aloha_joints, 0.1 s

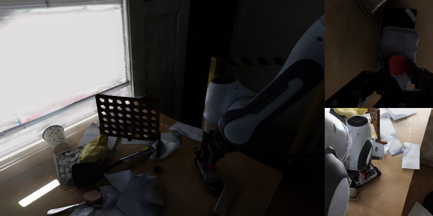R joints 5 22 2 -128 -3 150 40, 542 65 64, 0 -1 -100, 50 87 -1, 31. Camera 285 591 653, 58 -62 -53, -72 -69 1
[0.089, 0.383, 0.028, -2.232, -0.060, 2.616, 0.702, 0.35]

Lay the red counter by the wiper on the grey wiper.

[0.087, 0.385, 0.029, -2.224, -0.055, 2.611, 0.698, 0.00]
